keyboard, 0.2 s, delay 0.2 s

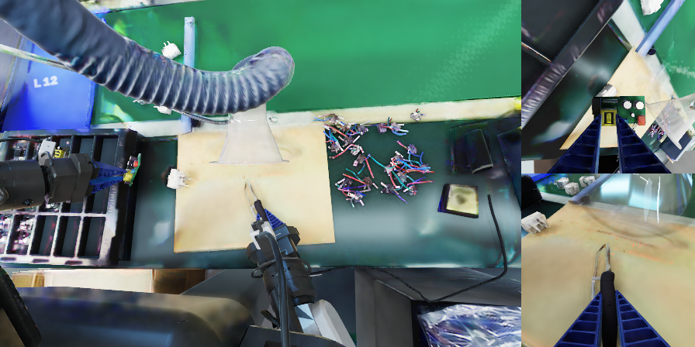R -91 679 37, -37 51 78, 90 0 43, 19. L -414 578 126, 45 85 29, 59 -52 61, 21. Camera 711, -14 97 20, 99 14 0

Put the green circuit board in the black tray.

R> x19 L> a23 f2 s4 k5 q9 j9 x21
